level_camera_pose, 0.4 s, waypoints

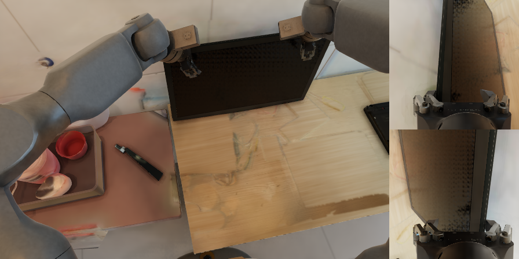R 352 626 644, 23 82 52, -17 -50 85, 82. L 10 629 580, 38 77 52, 17 49 -86, 81. Camera 927, 0 89 46, 100 0 0
R588657411523582552483450585082 L503657395538577552517549414081

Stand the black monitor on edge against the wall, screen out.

R587656411522583550484452586080 L503656395538578550516547413079
